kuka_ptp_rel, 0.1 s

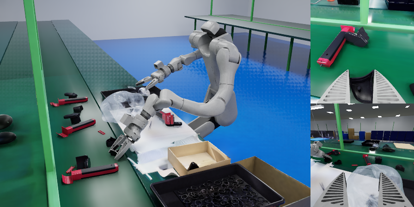R joints -152 -27 36 -155 38 -5 8, 355 -246 187, 90 31 -31, 33 -94 0, 96. L joints 55 21 9 -100 -58 59 46, 677 271 9, 70 12 -70, 16 -99 0, 65. Camera 982 1678 803, -33 -88 -34, -94 35 0

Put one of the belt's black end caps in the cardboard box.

R: GRIP(98.0)
L: PTP_REL {A1 0.50, A2 -0.62, A3 -1.44, A4 -2.92, A5 -1.53, A6 1.88, A7 2.37}
L: GRIP(34.3)
